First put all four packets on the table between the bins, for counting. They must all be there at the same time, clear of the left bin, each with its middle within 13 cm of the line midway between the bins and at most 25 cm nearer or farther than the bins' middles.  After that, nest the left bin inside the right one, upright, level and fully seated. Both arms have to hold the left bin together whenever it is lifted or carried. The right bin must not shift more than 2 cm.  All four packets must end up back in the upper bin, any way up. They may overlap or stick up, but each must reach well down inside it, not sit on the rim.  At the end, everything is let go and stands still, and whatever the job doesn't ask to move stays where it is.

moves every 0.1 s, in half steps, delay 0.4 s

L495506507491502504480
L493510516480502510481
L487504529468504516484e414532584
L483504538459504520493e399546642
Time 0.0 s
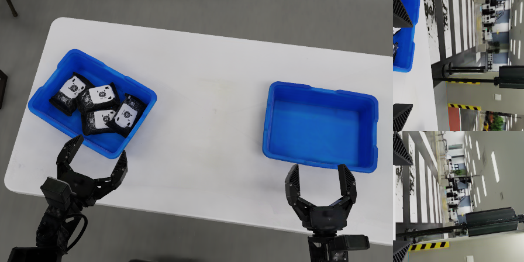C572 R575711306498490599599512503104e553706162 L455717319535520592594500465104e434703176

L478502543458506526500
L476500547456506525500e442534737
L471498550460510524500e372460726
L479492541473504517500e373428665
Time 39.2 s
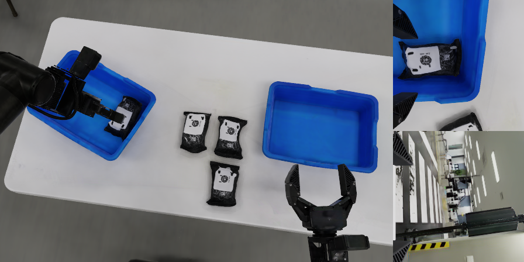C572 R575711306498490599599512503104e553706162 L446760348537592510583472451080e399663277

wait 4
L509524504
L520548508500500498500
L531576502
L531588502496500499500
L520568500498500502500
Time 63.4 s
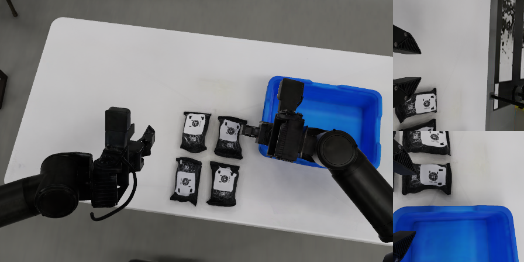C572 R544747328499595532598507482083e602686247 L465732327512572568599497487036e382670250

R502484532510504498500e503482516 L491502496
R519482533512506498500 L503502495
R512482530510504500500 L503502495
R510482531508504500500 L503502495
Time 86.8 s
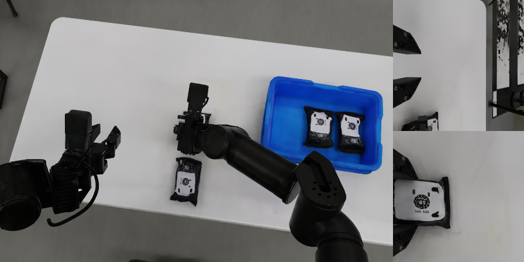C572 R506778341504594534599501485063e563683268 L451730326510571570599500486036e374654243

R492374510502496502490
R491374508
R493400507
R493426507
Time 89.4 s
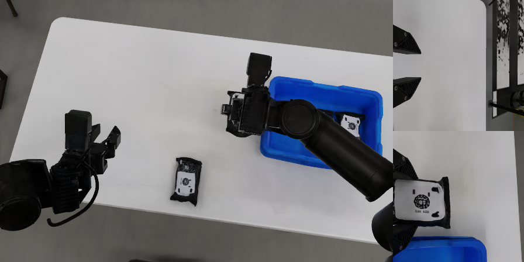C572 R544743342499594534599506485063e600669261 L451730326510571570599500486036e374654243

R599572507500504502490
R553606498
R526618497
R497590496e473546505
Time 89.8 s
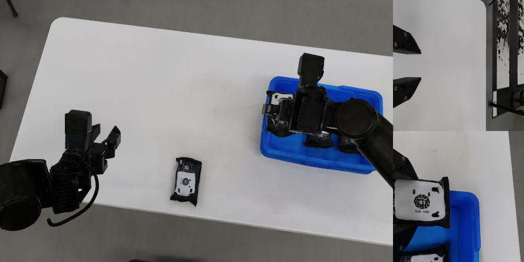C572 R569744344496593536598510484063e610667254 L451730326510571570599500486036e374654243

R501560494e480536500
R500528498
R500512498
R502504498
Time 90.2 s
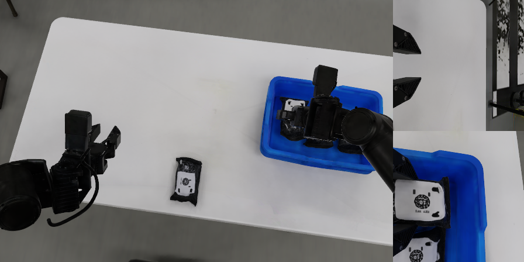C572 R576764344496594535598510484063e608671253 L451730326510571570599500486036e374654243

hold
hold
hold
hold
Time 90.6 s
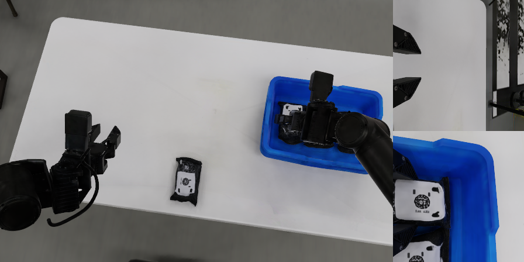C572 R576767344496594535598511483063e606674253 L451730326510571570599500486036e374654243

hold
R500500500500500500514
R500500500500500500512
R500500500500500500509
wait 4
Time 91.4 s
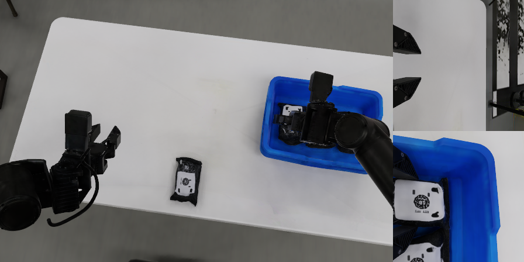C572 R576767344496594535598511483073e606674253 L451730326510571570599500486036e374654243

R500474498
R499448496
R493408493
R483382487
R446398472504498499510
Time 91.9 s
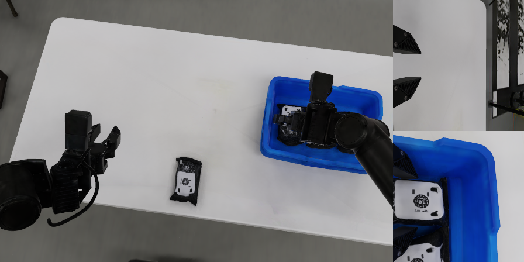C572 R576766343496594534598510483073e608673252 L451730326510571570599500486036e374654243

R412428454504496497510
R384472435500494498508
R381496433e481544496
R375508430498496498500e470552502
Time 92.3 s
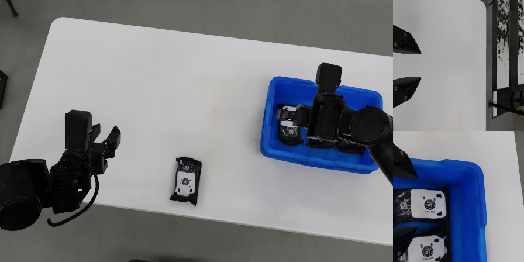C572 R573747340498594535598509481075e612670249 L451730326510571570599500486036e374654243

R373508433498496498500
R375506432500496498500
R379510430500496498500
R376510428498496498500
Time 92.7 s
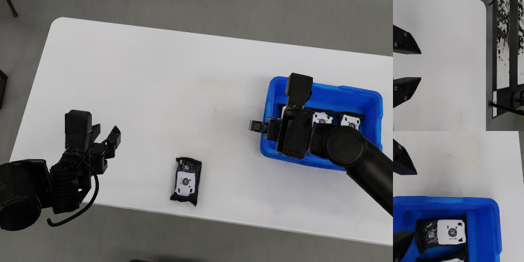C572 R551743327500594535598506483083e610675248 L451730326510571570599500486036e374654243

R379510430497496496500e436524537
R381508431e437478565
R386506434499494496500
R413504450501494494500
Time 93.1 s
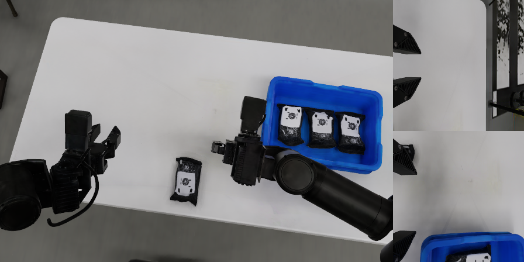C572 R527745314503594535599503483083e600682253 L451730326510571570599500486036e374654243

R436504461501496494500e437456555
R472502483e467470531
R491500496
hold
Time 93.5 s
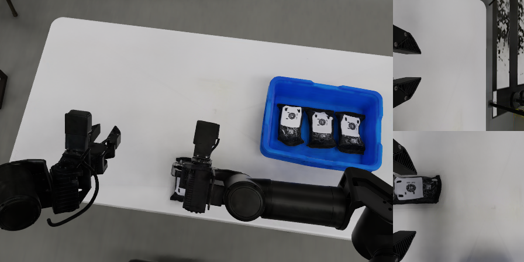C572 R504746302504594534599502485083e588680263 L451730326510571570599500486036e374654243

hold
hold
R499526506
R500554508
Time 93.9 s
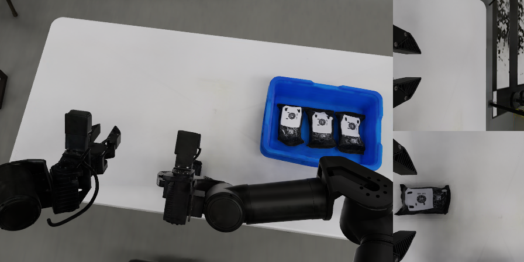C572 R501746299505594534599500485083e582677268 L451730326510571570599500486036e374654243

R502596512
R501622514498498500500e478528492
R506614511e478524494
R508590511
R504566509
R503552507
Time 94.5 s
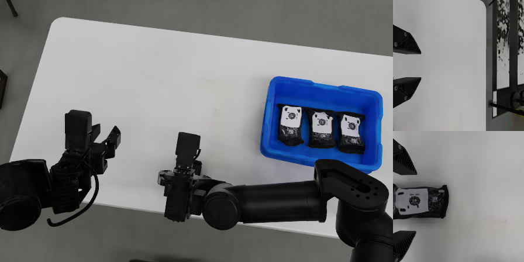C572 R500763303503594535599502486083e579680267 L451730326510571570599500486036e374654243

R503528504
R502510498
R497502496
hold
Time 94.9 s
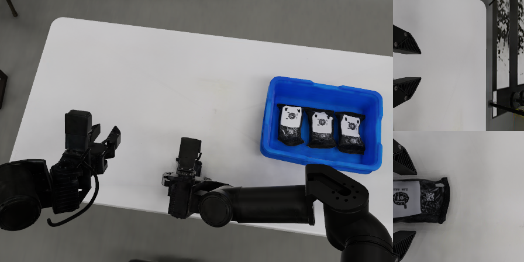C572 R501777306504594534599501486083e576684266 L451730326510571570599500486036e374654243

hold
hold
hold
hold
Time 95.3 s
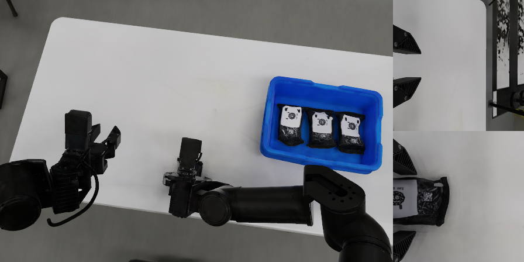C572 R501778306505594534599500485083e575685265 L451730326510571570599500486036e374654243

R500500500500500500460
R500500500500500500460
R500500500500500500460
R500502498498500500460
R500502498498500500460
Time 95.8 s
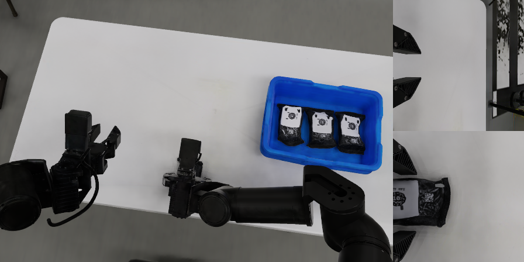C572 R501779305504594534599500486077e575685265 L451730326510571570599500486036e374654243

R500502498500500500460
R500478498
R502456498
R501416504
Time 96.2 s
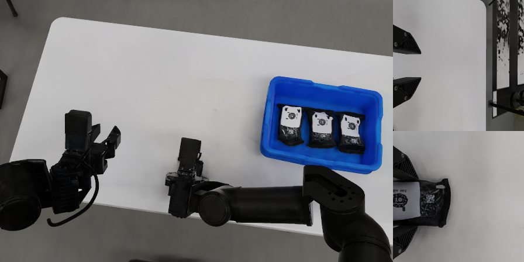C572 R501778306505594534599500486068e575684265 L451730326510571570599500486036e374654243

R500388508
R494374509
R496374509
R498400509
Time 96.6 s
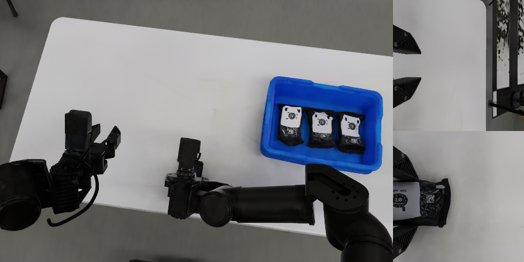C572 R502771304506594533599499486068e577681267 L451730326510571570599500486036e374654243

R498426509
R501462504e503460516
R499484504e500470512
R503494504
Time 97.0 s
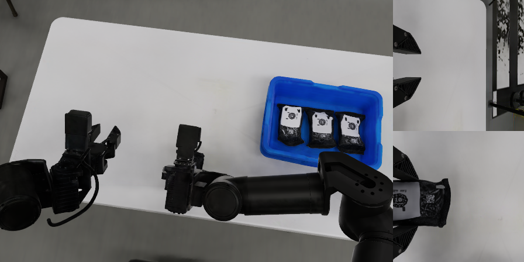C572 R501747305505594534599500486068e581672270 L451730326510571570599500486036e374654243

hold
R500496502
R500496502
hold
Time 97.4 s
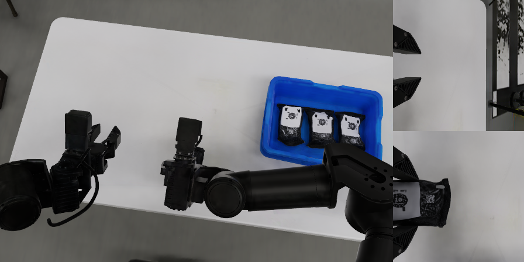C572 R501744305505594534599500486068e582668272 L451730326510571570599500486036e374654243

hold
hold
hold
R527500511
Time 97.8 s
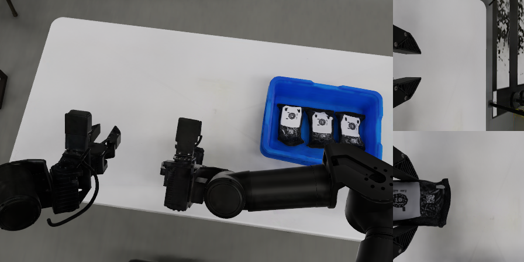C572 R502743305504594534599501486068e585666271 L451730326510571570599500486036e374654243

R553498522
R593498539e570454482
R613496549e583444474
R631496556
R629498555
R631498554
R631496556500504498490
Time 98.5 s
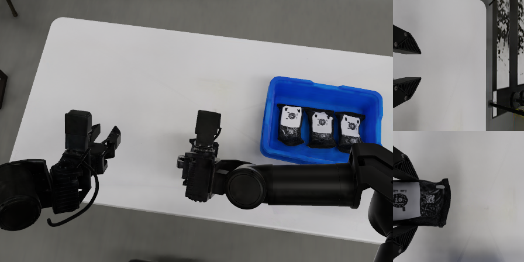C572 R517743312504594534599501486068e594661267 L451730326510571570599500486036e374654243

R631496554
R631498556e539490460
R635498556e532498465
R631498554500506500490
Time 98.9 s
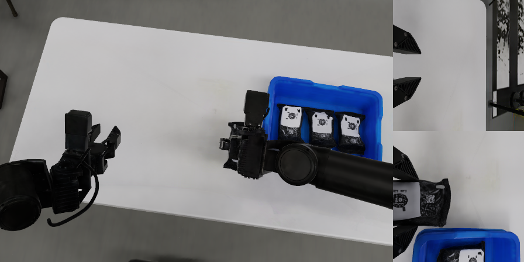C572 R543743323504594534599501486068e608654259 L451730326510571570599500486036e374654243

R629514555500506500490
R627526557
R588568536
R545598520
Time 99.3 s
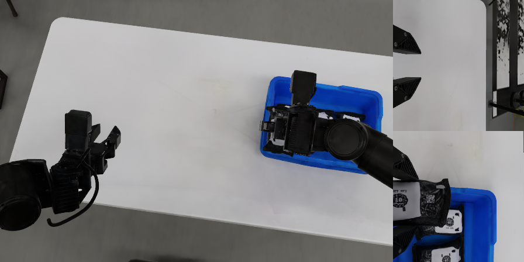C572 R569742333504594533599501485068e614651253 L451730326510571570599500486036e374654243

R510592500
R507562495e485540505
R502528500e494526499
R497514496
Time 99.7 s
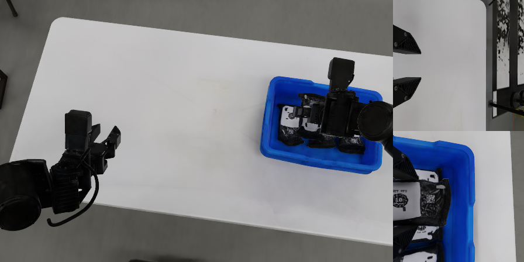C572 R586753343504594535599501484068e614653253 L451730326510571570599500486036e374654243

hold
R498504498
hold
hold
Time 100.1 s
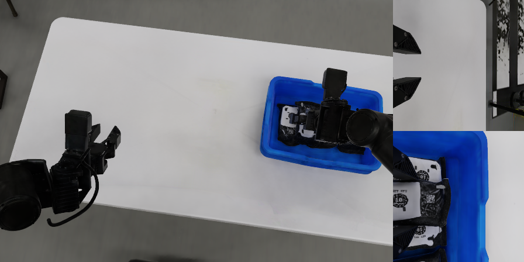C572 R587761343505594534599500483068e611659255 L451730326510571570599500486036e374654243

hold
R500500498500500500514
R500500500500500500512
R500500500500500500509
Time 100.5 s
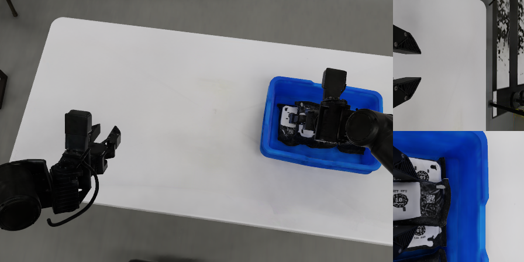C572 R587761342505594534599500484068e611659255 L451730326510571570599500486036e374654243

hold
hold
hold
hold
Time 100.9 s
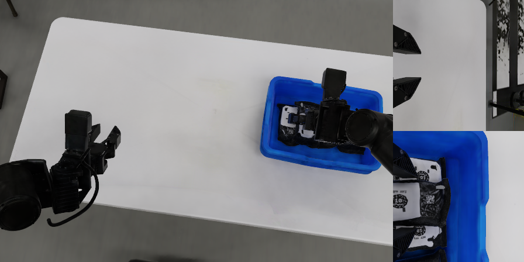C572 R587761342505594534599500484078e611659255 L451730326510571570599500486036e374654243

R501474496
R500446492
R497406482504500499500
R492384467508500498500
R484394436518496499500
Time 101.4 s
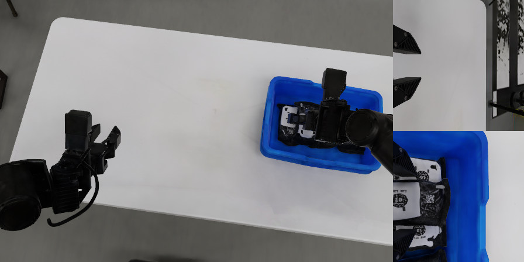C572 R587760341505594533599500484079e613657253 L451730326510571570599500486036e374654243

R479412412526494499500
R479444412520494498500e549500395
R477462431514496499500e530504421
R483482465506498501500
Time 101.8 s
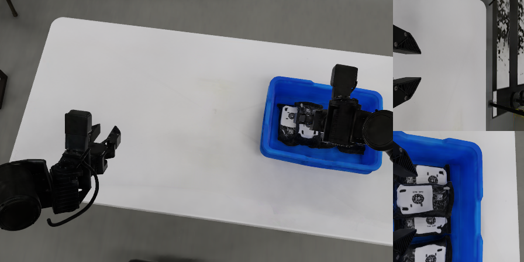C572 R587738332508591542599499484079e622652241 L451730326510571570599500486036e374654243

R493496487
hold
hold
hold
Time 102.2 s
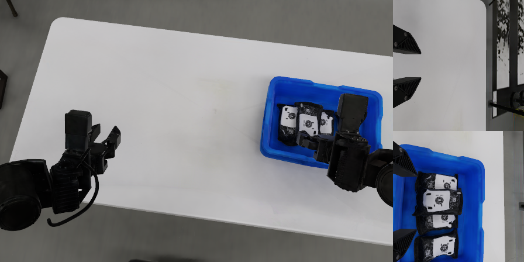C572 R584732320507587549599500486079e629651227 L451730326510571570599500486036e374654243

hold
hold
hold
hold
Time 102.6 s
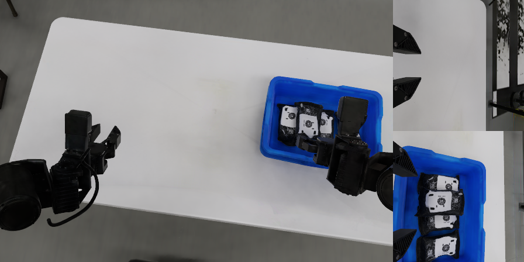C572 R584732320507587549599500486079e629651226 L451730326510571570599500486036e374654243

hold
hold
hold
hold
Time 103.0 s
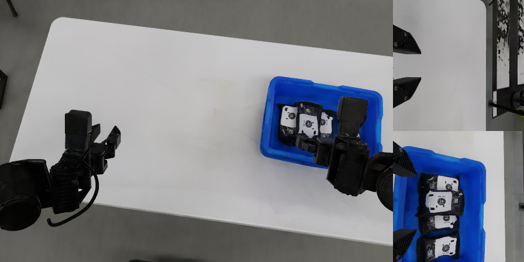C572 R584732320507587549599500486079e629651226 L451730326510571570599500486036e374654243

hold
hold
